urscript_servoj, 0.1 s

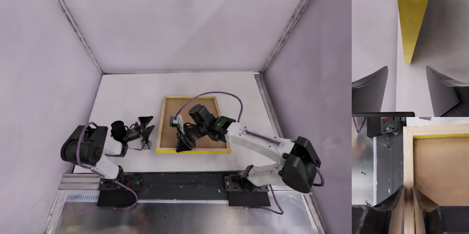R joints 49 80 55 -23 -43 -10, 128 19 166, -20 81 -55, 93 -2 -37, 15. L joints -3 94 9 67 59 86, 294 162 94, 45 -88 -15, -36 -2 -93, 61. Camera -120 10 856, 51 3 -86, 1 -100 -3
servoj([0.8613, 1.3879, 0.9616, -0.4035, -0.7477, -0.1776]) # right
rq_move(212) # right
servoj([-0.0543, 1.6361, 0.1598, 1.1612, 1.0257, 1.5054]) # left
rq_move(75) # left

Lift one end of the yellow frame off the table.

servoj([0.8595, 1.3861, 0.9795, -0.3774, -0.7901, -0.1705]) # right
rq_move(255) # right
rq_move(72) # left
